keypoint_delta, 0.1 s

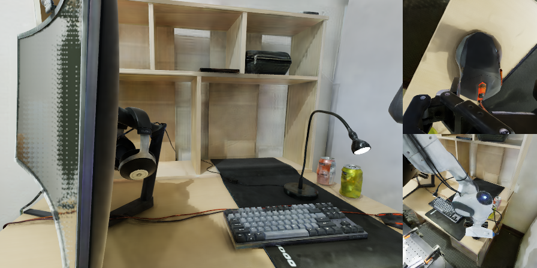R 603 287 499, -20 97 11, -76 -8 -65, 88. Camera 351, 0 15 99, 100 -1 0

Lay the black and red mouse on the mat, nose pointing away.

R505503513503499505497500498
